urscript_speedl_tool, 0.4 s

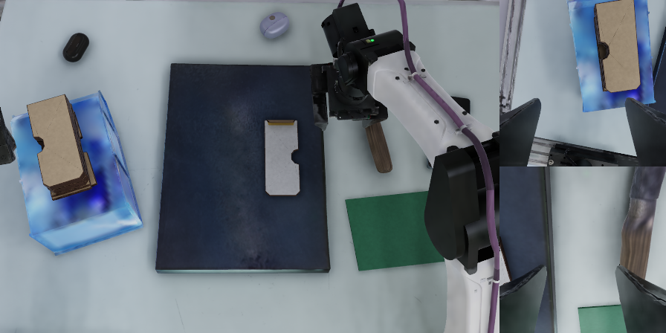R 170 820 438, 3 96 29, 100 -5 5, 70. L -352 587 278, -13 76 64, 98 0 20, 84. Camera 880, 0 92 39, 100 0 0

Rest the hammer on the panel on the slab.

speedl(in_tool([-0.002, 0.078, 0.010, 0.03, 0.01, -0.05]), a=5) # right
rq_move(46) # right
speedl(in_tool([0.000, 0.000, 0.000, 0.00, 0.00, 0.00]), a=5) # left
rq_move(4) # left
